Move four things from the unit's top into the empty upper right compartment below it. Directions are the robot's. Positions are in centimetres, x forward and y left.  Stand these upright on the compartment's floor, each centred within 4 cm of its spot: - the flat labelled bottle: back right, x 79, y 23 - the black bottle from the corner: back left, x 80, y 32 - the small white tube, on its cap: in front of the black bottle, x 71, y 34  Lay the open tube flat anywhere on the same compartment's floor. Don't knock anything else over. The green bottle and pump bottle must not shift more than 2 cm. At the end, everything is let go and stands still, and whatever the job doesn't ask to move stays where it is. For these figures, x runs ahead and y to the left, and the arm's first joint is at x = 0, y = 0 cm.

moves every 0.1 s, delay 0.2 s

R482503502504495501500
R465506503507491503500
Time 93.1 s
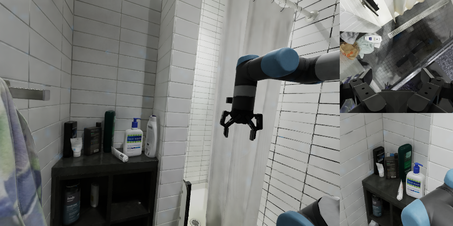C504 R571532385501600499598499483085

R439511505513484505500
R418515506517479507500
R403518507520474508500
R394520506522472509500
R390521507523471510500
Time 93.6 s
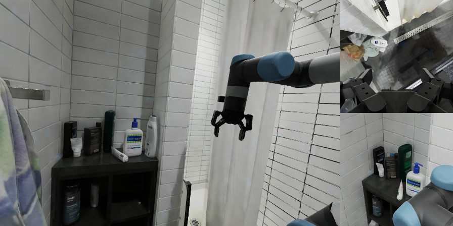C504 R562533387498600506600503491085

R388522507523470510500
R388523508523470510500
R388523509523470509500
R389524511523470509500
R390525513523470509500
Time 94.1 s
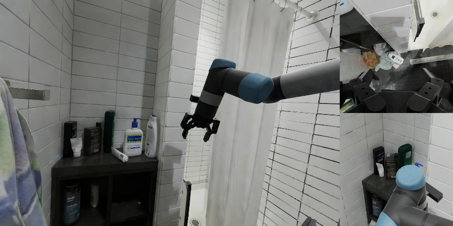C504 R530538391483595527597511523085

R391527517523470509500
R392528520524470509500
R396528523523471509500
R401528525522473509500
R414525524519476508500
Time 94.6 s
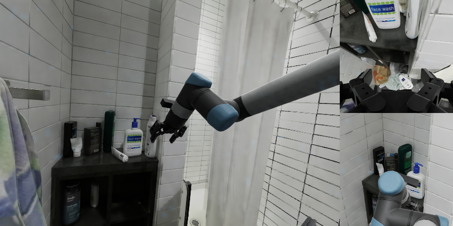C504 R493545397461582542582510557085

R426523523517479506500
R444519518513484505500
R458515514509488503500
R473511509506492502500
R483507505503495501500
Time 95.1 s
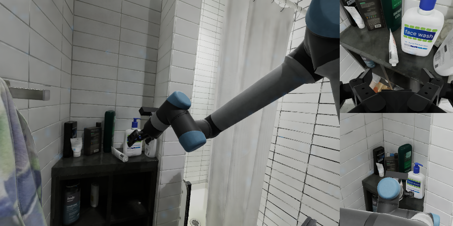C504 R468552405445570546565502576085

R491504502502497501500
R495503500
R497502499
R498502498
R499502498
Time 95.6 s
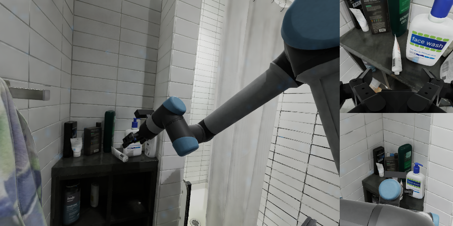C504 R463554407441567546561500579085

R500501499
R500501499
hold
hold
R494514506499500498485
R487527513498500497485
